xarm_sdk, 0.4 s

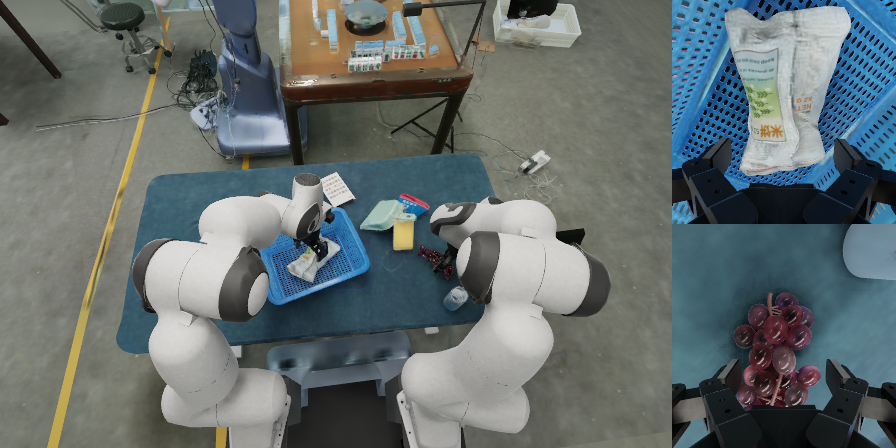R 412 -351 37, -12 26 -96, -75 60 26, 71. L 443 106 84, -22 7 -97, -60 -80 7, 85. Camera -32 4 1146, 48 0 -88, -2 -100 -2
right.set_servo_cartesian([411.7, -351.1, 36.6, 164.6, 7.2, -130.5])
right.set_gripper_position(712)
left.set_servo_cartesian([443.4, 105.9, 84.2, 175.6, 12.9, -37.7])
left.set_gripper_position(849)

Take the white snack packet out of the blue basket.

right.set_servo_cartesian([415.9, -359.5, 65.7, 164.6, 7.3, -130.5])
right.set_gripper_position(850)
left.set_servo_cartesian([443.6, 105.9, 84.2, 175.5, 12.8, -37.8])
